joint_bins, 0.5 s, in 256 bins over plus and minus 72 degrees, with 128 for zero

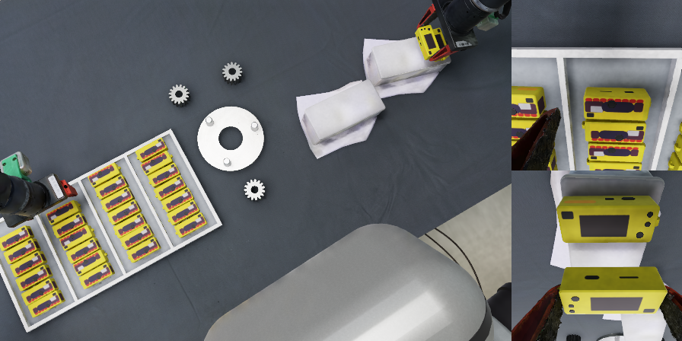R joints 26 99 -77 6 -65 128, 366 -479 117, 8 26 -96, -95 30 0, 60. L joints -26 143 -96 12 78 -45, 499 285 61, 0 0 -100, -7 -100 0, 86. Camera 217 8 919, 15 -10 -98, -55 -84 0

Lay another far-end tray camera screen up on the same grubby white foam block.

125 130 126 127 131 127 138 131 129 126 131 126 130 255
